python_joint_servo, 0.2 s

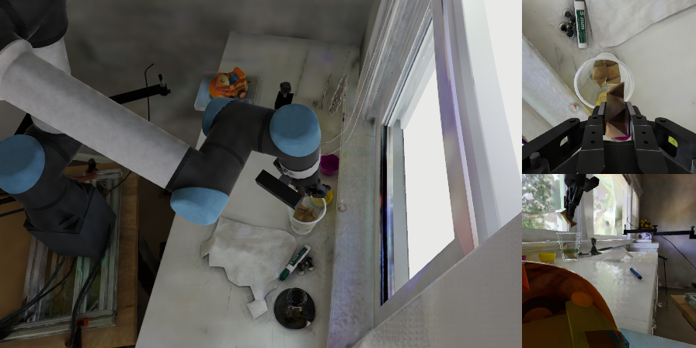R joints -197 -73 98 -119 -77 108, 625 10 183, 12 20 -97, -83 56 1, 21. Camera 567 -425 933, -4 52 -85, 100 8 0
arm.servo_j([-3.434, -1.268, 1.711, -2.077, -1.344, 1.880])
arm.gripper.move(0.021)

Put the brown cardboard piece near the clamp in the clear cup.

arm.servo_j([-3.458, -1.241, 1.699, -2.102, -1.319, 1.857])
arm.gripper.move(0.000)
